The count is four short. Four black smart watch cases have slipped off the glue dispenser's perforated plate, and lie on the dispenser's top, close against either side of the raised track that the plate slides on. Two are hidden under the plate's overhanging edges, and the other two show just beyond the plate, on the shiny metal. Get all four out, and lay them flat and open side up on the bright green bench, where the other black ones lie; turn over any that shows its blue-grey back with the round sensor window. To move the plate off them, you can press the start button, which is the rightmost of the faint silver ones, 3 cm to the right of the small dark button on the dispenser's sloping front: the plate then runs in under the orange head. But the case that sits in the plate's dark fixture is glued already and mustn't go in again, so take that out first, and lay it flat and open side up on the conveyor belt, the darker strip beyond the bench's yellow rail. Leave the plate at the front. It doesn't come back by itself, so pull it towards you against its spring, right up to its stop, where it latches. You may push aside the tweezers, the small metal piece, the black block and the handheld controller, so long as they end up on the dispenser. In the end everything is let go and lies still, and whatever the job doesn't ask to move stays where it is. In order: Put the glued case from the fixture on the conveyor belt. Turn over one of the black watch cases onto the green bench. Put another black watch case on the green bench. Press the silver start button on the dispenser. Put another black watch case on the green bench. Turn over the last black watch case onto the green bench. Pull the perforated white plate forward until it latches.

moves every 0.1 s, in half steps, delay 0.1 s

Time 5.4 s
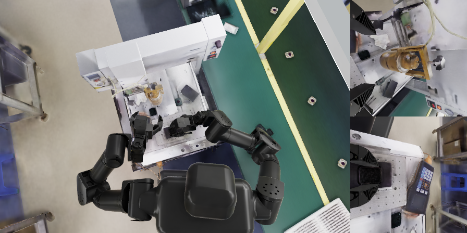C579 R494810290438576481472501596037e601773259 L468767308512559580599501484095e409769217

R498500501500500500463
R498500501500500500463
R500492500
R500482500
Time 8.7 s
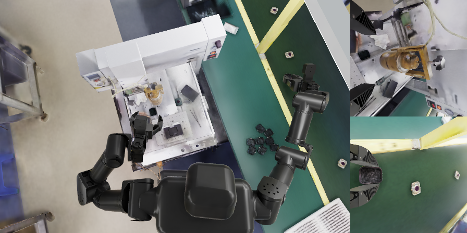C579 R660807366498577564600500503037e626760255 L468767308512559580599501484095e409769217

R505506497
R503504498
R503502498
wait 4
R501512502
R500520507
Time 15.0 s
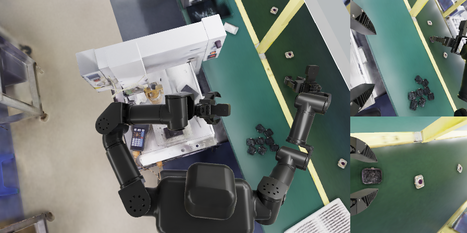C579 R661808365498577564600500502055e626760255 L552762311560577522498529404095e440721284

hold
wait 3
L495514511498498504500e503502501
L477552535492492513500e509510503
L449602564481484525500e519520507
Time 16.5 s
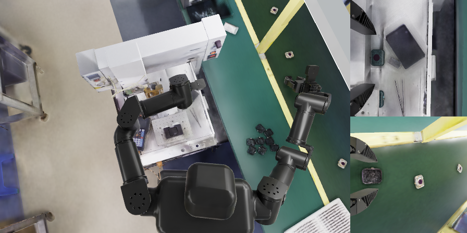C579 R661808365498577564600500502055e626760255 L503817336500600500530499405095e452732287

L496506501
hold
hold
hold
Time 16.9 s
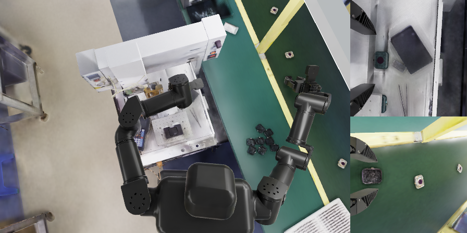C579 R661808365498577564600500502055e626760255 L503818336499600500531500405095e453732287

L503512498500502500462
L505524497500504500462
L504530495500504500466
L502524496500504500481
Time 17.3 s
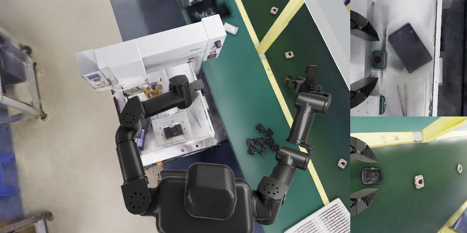C579 R661808365498577564600500502055e626760255 L503821336499600500529500404061e453734286

L502524499500502500495
L500528500
L499526498e506498501
L499512498500500500460e504490502
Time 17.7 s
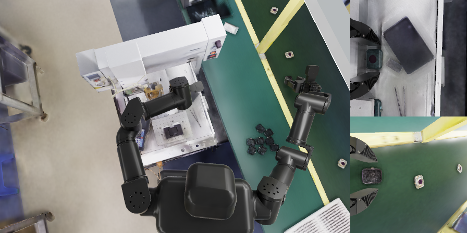C579 R661808365498577564600500502055e626760255 L504826335500600500529500404057e454736286

L498500504500500500460
L497504499498500501460
L496506498498500501460
L498506497498500501460
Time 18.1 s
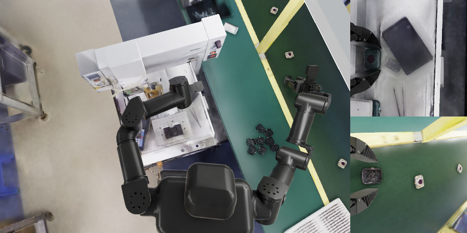C579 R661808365498577564600500502055e626760255 L504826336500600500529500404045e454735287

L498506497500500500460
L498494497
L497482495
L499472498
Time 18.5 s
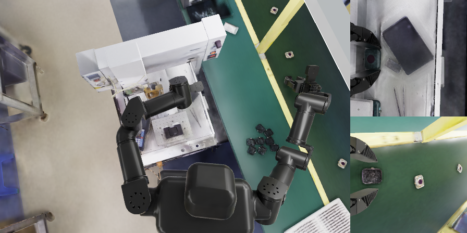C579 R661808365498577564600500502055e626760255 L504825335500600499529499404045e454734287

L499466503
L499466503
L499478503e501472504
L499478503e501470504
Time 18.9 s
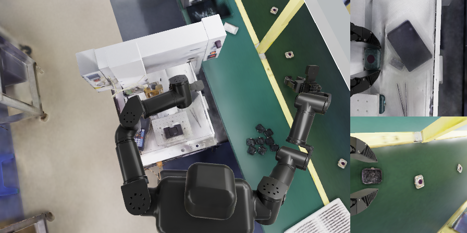C579 R661808365498577564600500502055e626760255 L504820335500600499529499404045e453730287

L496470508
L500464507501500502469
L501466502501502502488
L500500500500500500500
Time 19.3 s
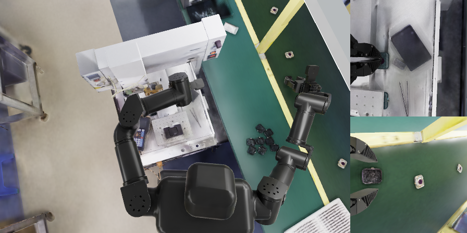C579 R661808365498577564600500502055e626760255 L503814336499600500529500404000e453726288

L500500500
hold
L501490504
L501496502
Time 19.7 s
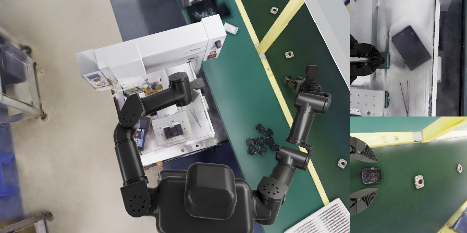C579 R661808365498577564600500502055e626760255 L503814335499600499529499404000e453725288

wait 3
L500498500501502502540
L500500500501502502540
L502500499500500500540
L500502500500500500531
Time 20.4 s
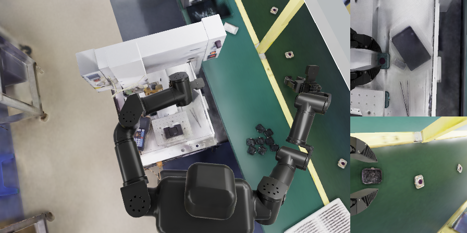C579 R661808365498577564600500502055e626760255 L503814336499600499529500404038e453725288

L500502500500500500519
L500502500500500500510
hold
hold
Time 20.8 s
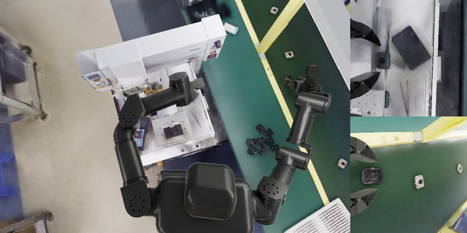C579 R661808365498577564600500502055e626760255 L503814336499600499529499404056e453725288

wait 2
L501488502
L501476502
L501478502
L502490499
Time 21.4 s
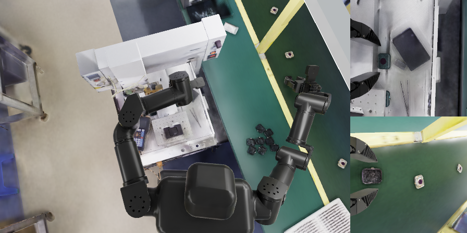C579 R661808365498577564600500502055e626760255 L504811336499600500529500404056e453724288

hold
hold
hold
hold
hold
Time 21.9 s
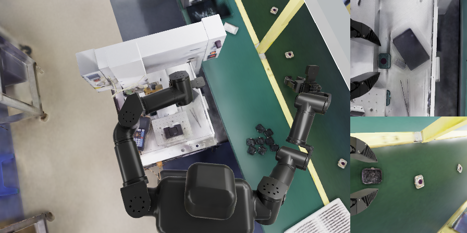C579 R661808365498577564600500502055e626760255 L504811336499600499529500404056e453724288

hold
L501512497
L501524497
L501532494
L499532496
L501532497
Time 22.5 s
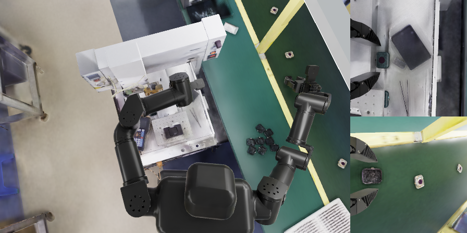C579 R661808365498577564600500502055e626760255 L504816335499600499529499404056e453726288

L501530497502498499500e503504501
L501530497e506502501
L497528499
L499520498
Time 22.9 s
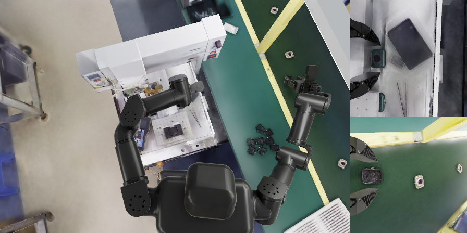C579 R661808365498577564600500502055e626760255 L504822334500600500529500404056e454728287

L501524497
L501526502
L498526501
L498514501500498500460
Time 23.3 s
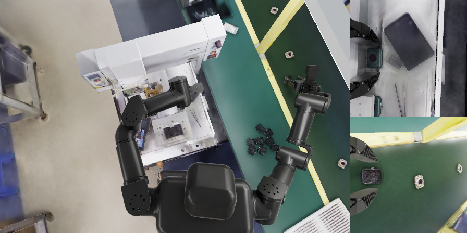C579 R661808365498577564600500502055e626760255 L504826334500600500529500404056e454730287

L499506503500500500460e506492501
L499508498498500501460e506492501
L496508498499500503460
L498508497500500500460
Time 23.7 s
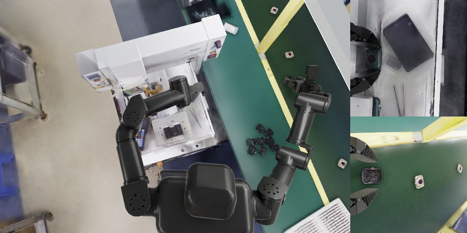C579 R661808365498577564600500502055e626760255 L504826335500600500530500405045e455729288

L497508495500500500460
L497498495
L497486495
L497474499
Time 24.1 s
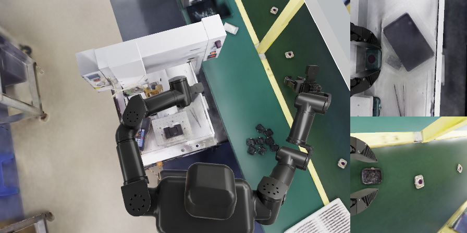C579 R661808365498577564600500502055e626760255 L504825333499600500530500405045e454728288

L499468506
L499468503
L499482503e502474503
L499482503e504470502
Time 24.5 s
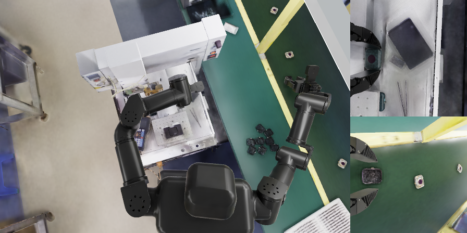C579 R661808365498577564600500502055e626760255 L504819333500600499530499405045e454725288

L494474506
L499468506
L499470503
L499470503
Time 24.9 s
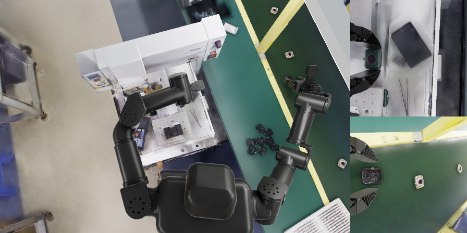C579 R661808365498577564600500502055e626760255 L504814334499600500530500404045e454720288

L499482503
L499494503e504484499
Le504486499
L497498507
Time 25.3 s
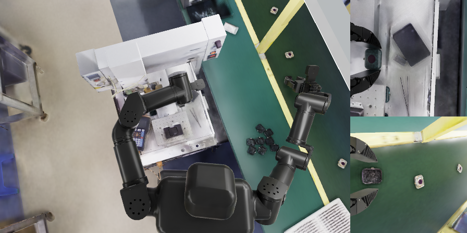C579 R661808365498577564600500502055e626760255 L504812334500600499530500405045e454717288

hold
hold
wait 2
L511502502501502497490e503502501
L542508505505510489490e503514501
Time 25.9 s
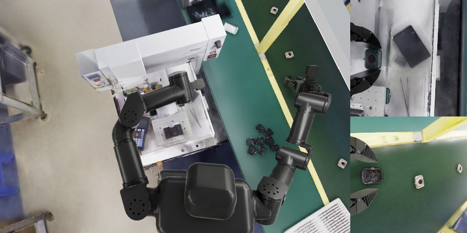C579 R661808365498577564600500502055e626760255 L505812334500600500529500404045e454718288

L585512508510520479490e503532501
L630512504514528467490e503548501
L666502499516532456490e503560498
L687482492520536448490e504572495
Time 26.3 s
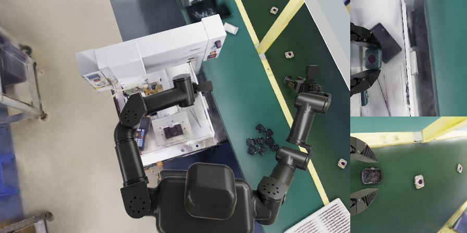C579 R661808365498577564600500502055e626760255 L529813337523597509512507401045e455726288

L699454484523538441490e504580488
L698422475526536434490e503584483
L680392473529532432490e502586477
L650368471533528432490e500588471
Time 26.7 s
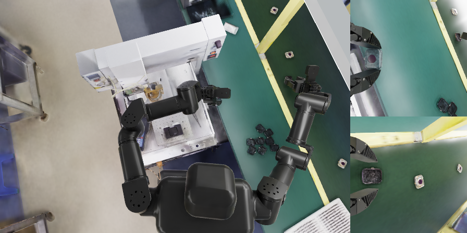C579 R661808365498577564600500502055e626760255 L569797335566573516493528404045e455742284

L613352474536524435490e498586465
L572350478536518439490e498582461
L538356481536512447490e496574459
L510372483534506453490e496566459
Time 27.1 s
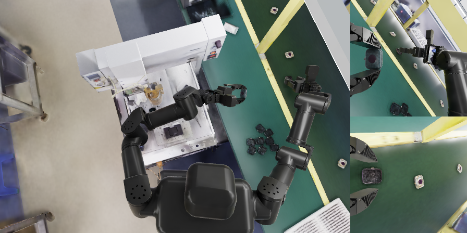C579 R661808365498577564600500502055e626760255 L586767332592533520498556417045e455758278

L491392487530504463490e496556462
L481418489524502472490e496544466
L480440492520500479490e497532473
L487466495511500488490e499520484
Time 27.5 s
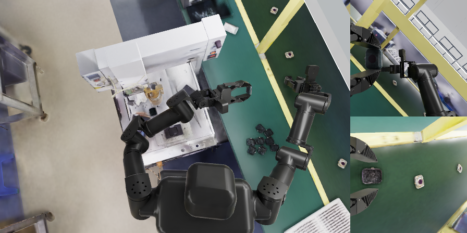C579 R661808365498577564600500502055e626760255 L583749330597508523510570430045e454767271

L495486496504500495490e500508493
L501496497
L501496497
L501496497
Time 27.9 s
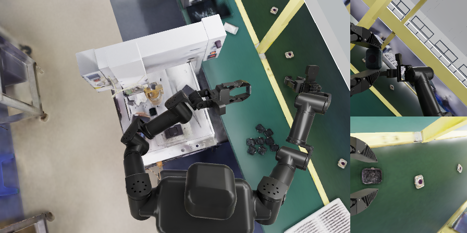C579 R661808365498577564600500502055e626760255 L583747329597506523512571431045e454769270

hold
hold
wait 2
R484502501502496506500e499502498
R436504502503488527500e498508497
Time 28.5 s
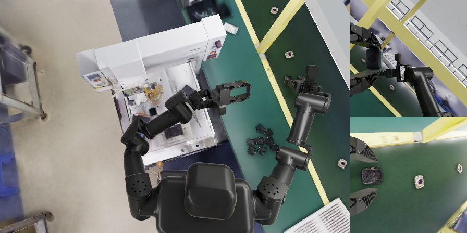C579 R660808365497577564600502503055e626760254 L583747329597506523512571431045e454769270

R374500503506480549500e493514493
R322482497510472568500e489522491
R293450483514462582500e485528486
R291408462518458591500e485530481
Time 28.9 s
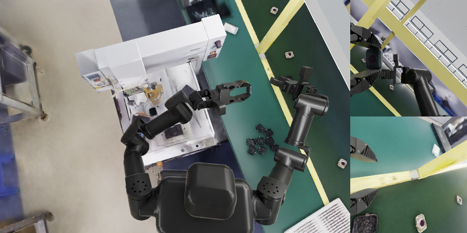C579 R625803364449558563585547526055e624764252 L583747329597506523512571431045e454769270

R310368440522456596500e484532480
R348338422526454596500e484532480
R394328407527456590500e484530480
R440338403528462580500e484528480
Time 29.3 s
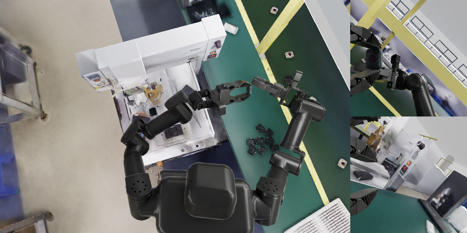C579 R591769348409495542522579557055e621769249 L583747329597506523512571431045e454769270

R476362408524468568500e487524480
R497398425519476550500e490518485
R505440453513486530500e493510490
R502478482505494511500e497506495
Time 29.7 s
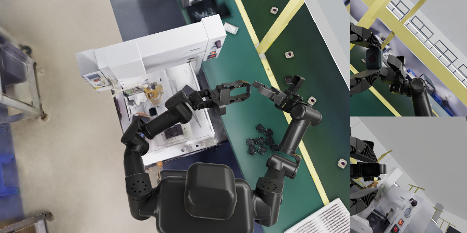C579 R589747332413456521481570569055e619773246 L583747329597506523512571431045e454769270

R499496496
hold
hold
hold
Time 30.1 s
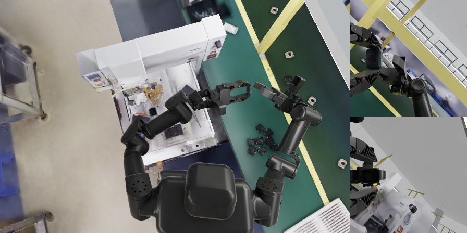C579 R589746332413455521480570569055e619774245 L583747329597506523512571431045e454769270

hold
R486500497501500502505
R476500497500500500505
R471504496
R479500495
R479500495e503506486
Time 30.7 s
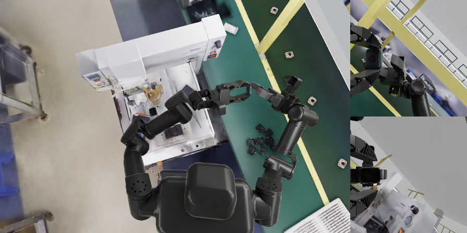C579 R584746331413455521480570569059e617776245 L583747329597506523512571431045e454768270

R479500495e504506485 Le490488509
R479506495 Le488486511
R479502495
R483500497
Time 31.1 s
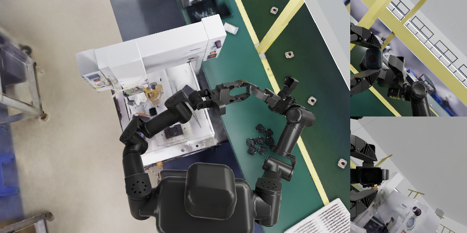C579 R580746330413455521480570569060e616777243 L583747329597506523512571431045e453767271

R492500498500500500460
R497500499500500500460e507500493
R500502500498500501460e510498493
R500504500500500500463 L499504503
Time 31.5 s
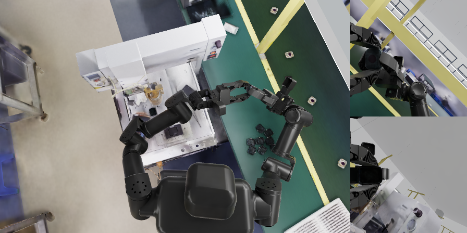C579 R579746330413454521480570569037e615778242 L583746329597505523512571431045e453767271

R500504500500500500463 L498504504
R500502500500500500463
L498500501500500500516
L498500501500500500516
